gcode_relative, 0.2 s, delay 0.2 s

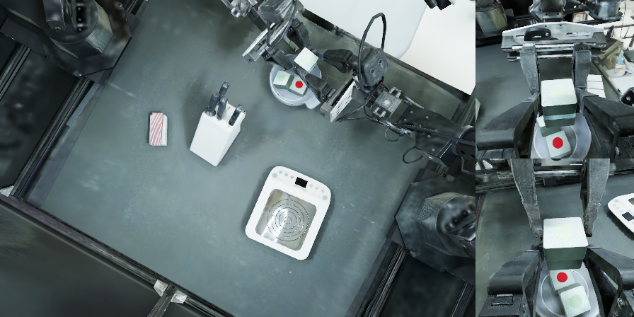R -139 22 122, 21 94 -29, 98 -21 0, 37. L -137 31 149, -19 -94 -28, -98 20 1, 36. Camera 148 22 784, -7 -4 -100, -47 88 0

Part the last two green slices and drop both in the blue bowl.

T1 G91 G1 X0.7 Y0.4 Z-6.2 A-0.7 B0.7 C-2.1 S22.0
T2 G91 G1 X2.3 Y6.9 Z-0.5 A0.0 B-0.1 C-1.5 S21.9
